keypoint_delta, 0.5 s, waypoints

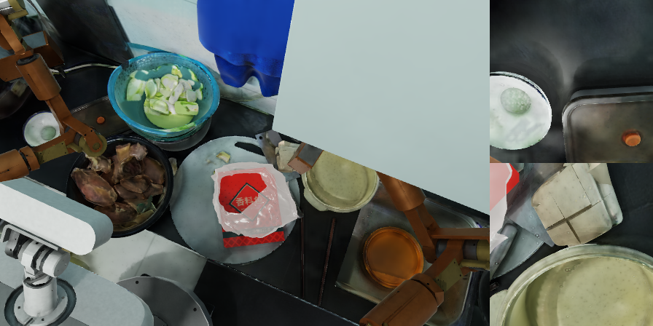R 154 936 330, -13 99 11, 56 -2 83, 83. L -550 921 538, 0 100 1, 93 -1 36, 84. Camera 1074, 0 95 30, 100 0 0

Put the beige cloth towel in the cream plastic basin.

R511510524494495485470499509 L500500500500500500500500499
